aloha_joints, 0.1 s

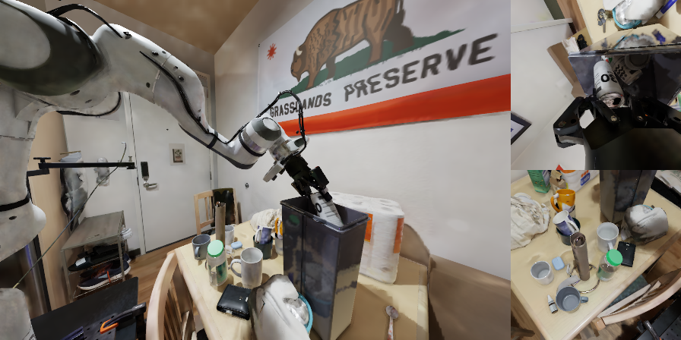R joints -12 15 0 -100 -44 132 28, 688 -240 379, 26 -57 -78, 34 81 -48, 57. Camera 250 -452 530, 62 78 -12, 78 -62 0
[-0.210, 0.264, 0.009, -1.743, -0.762, 2.300, 0.486, 0.66]

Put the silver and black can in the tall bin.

[-0.201, 0.258, 0.003, -1.749, -0.764, 2.300, 0.491, 0.66]
